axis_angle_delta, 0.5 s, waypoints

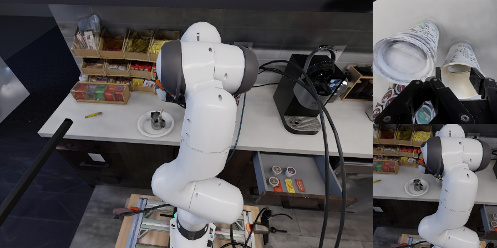R 571 76 142, 16 -28 -95, 39 90 -20, 47. Camera -204 2 852, 67 8 -74, 12 -99 0

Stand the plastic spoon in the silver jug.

position: 0.1 0.9 -1.0; rotation: 0.91 -0.37 -0.17 1.2; gripper: 4.7
